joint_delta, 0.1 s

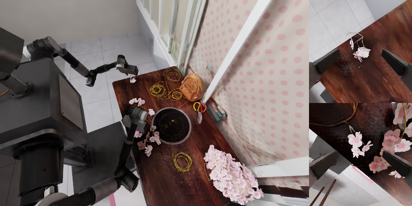R joints 126 -95 -123 -97 20 130 -2, 328 -97 80, -2 0 -100, 71 -70 -1, 82. L joints -102 -80 123 -119 6 121 -82, 460 418 84, 21 27 -94, 80 -60 1, 82. Camera 315 -433 971, 21 48 -85, 92 -40 0

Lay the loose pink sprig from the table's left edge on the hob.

R500500500500500500500501 L510502501508503483497499
